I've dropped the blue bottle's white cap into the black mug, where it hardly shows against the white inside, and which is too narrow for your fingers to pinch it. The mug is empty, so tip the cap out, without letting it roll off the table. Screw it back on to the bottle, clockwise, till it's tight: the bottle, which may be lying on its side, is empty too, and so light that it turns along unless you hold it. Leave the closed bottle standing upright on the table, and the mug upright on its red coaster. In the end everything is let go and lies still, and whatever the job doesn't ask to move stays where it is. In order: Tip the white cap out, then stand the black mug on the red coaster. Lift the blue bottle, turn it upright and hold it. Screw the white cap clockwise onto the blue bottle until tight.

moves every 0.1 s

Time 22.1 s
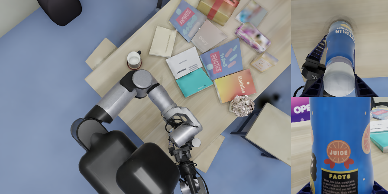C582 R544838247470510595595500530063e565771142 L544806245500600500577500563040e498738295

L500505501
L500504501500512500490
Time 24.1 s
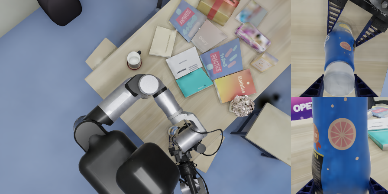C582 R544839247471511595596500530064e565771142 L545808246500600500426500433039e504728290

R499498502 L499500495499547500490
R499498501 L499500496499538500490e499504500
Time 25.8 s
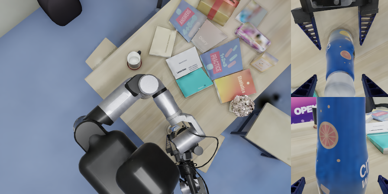C582 R544837247470509595595500530098e565772143 L545808244500600499402500480064e504729290

R501504499499501500509 L500500502501500500506
hold
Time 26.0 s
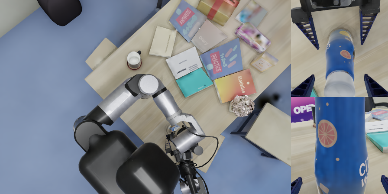C582 R544838247471510595596500530103e565772143 L544808244500600500402500480067e504729290

hold
hold
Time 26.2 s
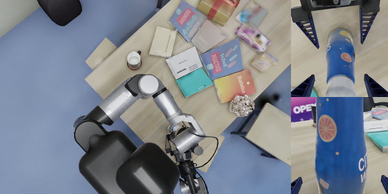C582 R544838247471510595596500529103e565772143 L544808244500600500402500480067e504729290

hold
R503499488 L500489501
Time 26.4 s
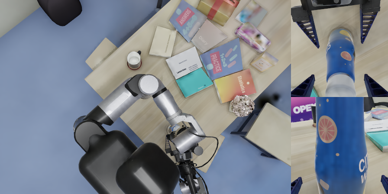C582 R544838247471509595596500529103e565771142 L544807244500600500402500480067e504728290

R506497477 L500478501
R512497460 L495465507
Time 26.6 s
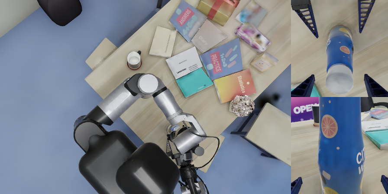C582 R546837241471509595596500529103e565769139 L544802245499600500402499480067e503725291

R515495450 L487457514
R513498456 L487465515
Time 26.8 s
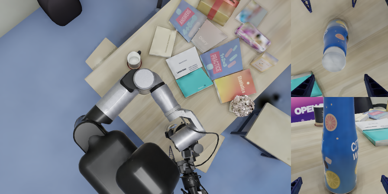C582 R549836231471509595596500529103e566766135 L541794248499600500402500480067e501721294

R508500467 L489477513
R503500483 L493489507e491486508
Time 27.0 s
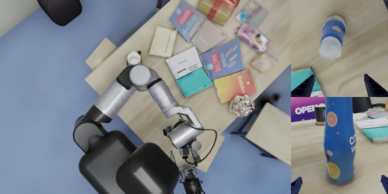C582 R551835226471509595596500529103e566764133 L539790250500600500402500480067e498719297

R501502493 L499496502e497490503
hold
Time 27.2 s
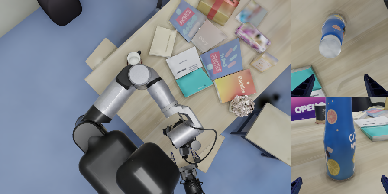C582 R551836225471509595596500529103e566764132 L538789251500600500402500480067e498717297

hold
hold
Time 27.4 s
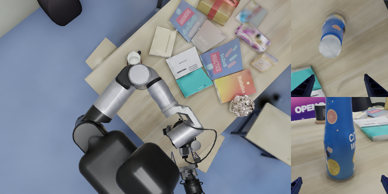C582 R551836225471509595596500529103e566764132 L538789251500600500402500480067e498717297

hold
hold
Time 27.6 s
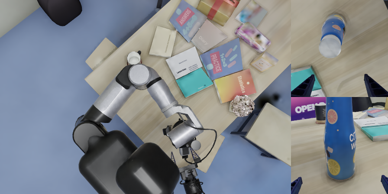C582 R551836225471509595596500529103e566763132 L538789251500600500402500480067e498717297

hold
hold
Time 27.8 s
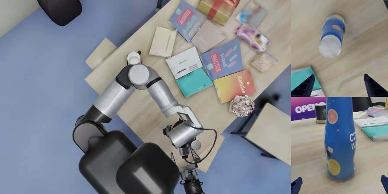C582 R551836225471510595596500529103e566763132 L538789251500600500402500480067e498717297

hold
hold
